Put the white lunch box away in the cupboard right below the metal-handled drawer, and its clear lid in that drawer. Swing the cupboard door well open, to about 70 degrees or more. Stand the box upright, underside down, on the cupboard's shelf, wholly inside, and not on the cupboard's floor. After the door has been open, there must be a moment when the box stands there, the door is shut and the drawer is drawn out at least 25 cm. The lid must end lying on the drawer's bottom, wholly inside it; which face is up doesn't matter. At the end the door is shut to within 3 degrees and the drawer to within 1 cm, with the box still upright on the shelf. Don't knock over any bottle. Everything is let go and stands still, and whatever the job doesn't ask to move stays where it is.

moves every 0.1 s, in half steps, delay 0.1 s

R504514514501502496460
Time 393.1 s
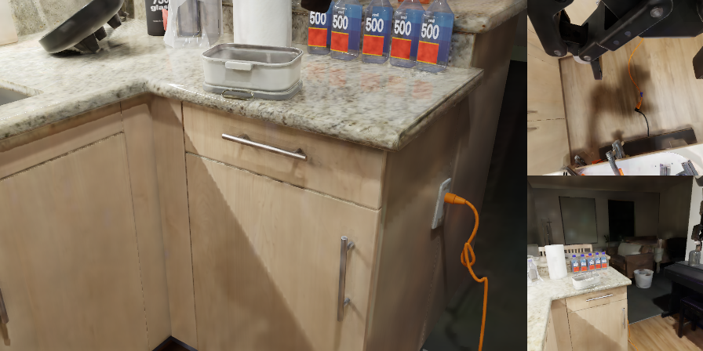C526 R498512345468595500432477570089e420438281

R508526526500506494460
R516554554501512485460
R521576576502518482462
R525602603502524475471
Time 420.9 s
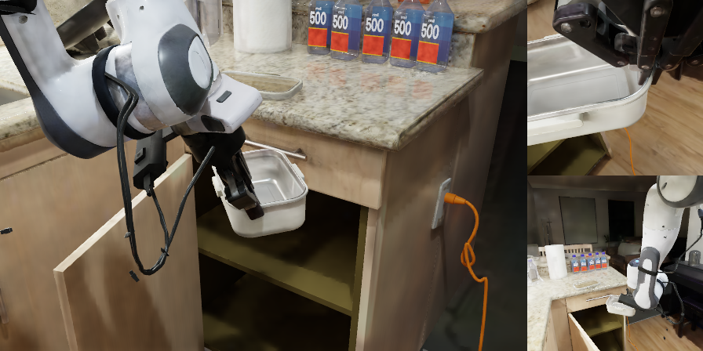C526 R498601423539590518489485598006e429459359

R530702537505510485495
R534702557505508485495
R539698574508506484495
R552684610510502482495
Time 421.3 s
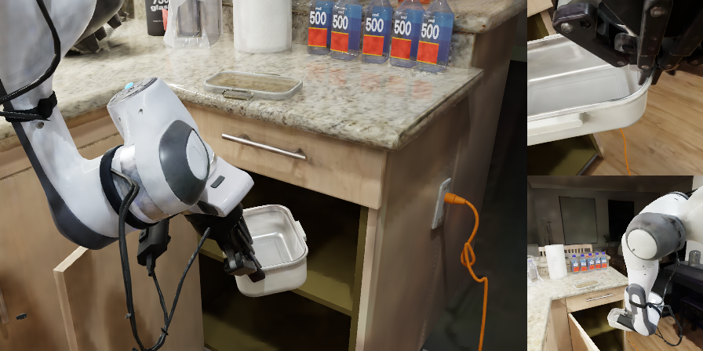C526 R499632425545588515494486599006e425488377

R560670636514498484495
R567646661514494484495
R571628673514492484495
R571608669511492485495
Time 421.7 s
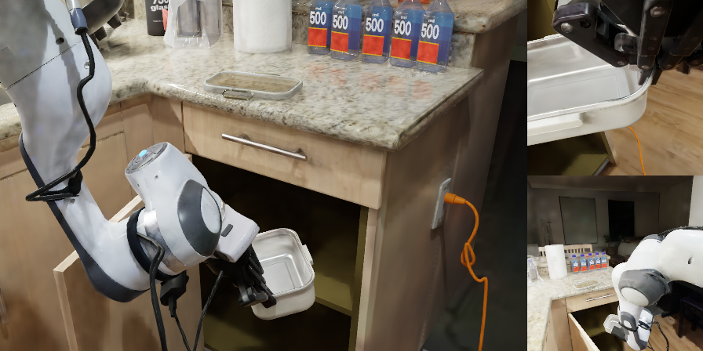C526 R506653442550584521492481598006e425514382

R567594661511492485495
R557578639509494486495
R547568619508494490495
R539558599505494491495
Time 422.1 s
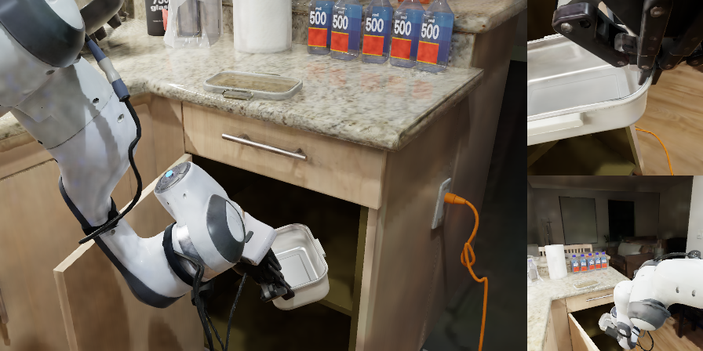C526 R515662460554580525489478597006e433533381

R535550585504496495495
R529540571504496495495
R523532558501496496495
R520524547
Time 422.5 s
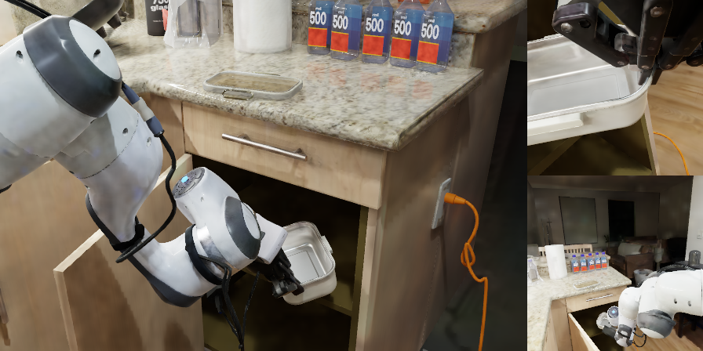C526 R519667469554580526487477596006e442543377

R517518539
R512514533
R510512528504500495495
R508510521504500495495
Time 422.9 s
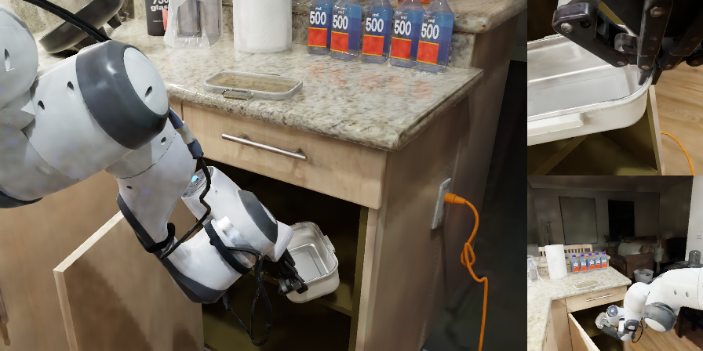C526 R521668472553580526486477596006e452545374

R509508518504502495495
R508506513503502492495
R503508509503500492495
R504508508503500492495
